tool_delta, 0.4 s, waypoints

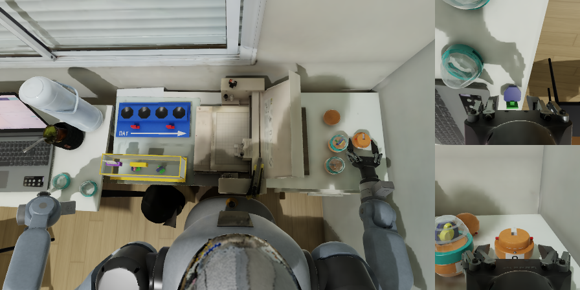R 524 979 237, 8 30 95, 100 1 -9, 82. L -730 968 -5, -61 79 9, 1 12 -99, 48. Camera 1002, -4 97 22, 100 5 0

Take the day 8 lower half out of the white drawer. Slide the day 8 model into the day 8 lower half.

R500500500500500500499 L501499520500500500501
